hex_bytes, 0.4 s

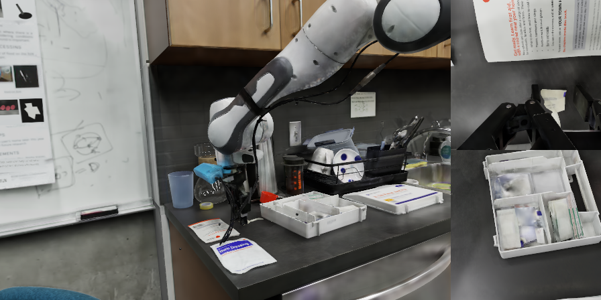R 25 301 806, 8 100 3, -37 0 93, 43. Camera 317, -1 12 99, 100 6 0

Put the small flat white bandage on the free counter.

7E57FA6E28018007E6843
